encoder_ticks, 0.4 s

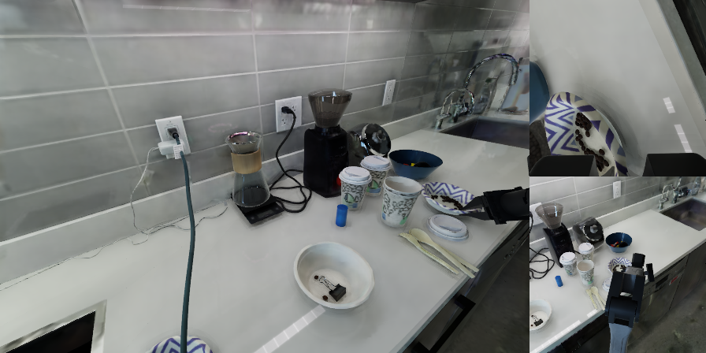R joints -22 116 78 -11 -15 73, 501 -108 27, 68 0 -73, -73 -2 -68, 9. Camera 21 417 433, 88 4 -47, 0 -100 -7
1802,3367,2939,1919,1879,2878,9

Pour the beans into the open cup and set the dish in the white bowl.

1802,3331,3014,1817,1879,2880,0
